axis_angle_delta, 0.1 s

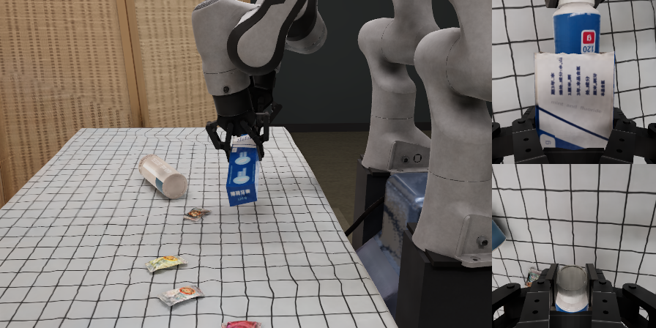R 382 -47 137, 18 36 -92, -98 -3 -20, 24. L 387 55 114, -21 -17 -96, -98 7 20, 50. Camera 374 1181 438, 1 -96 -29, -100 -1 0

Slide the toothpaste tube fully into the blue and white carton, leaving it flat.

right position: 0.4 1.6 -0.6; rotation: -0.16 -0.55 -0.82 0.7; gripper: 0.0
left position: 0.2 0.5 -0.1; rotation: -0.19 -0.59 0.78 0.3; gripper: 1.0
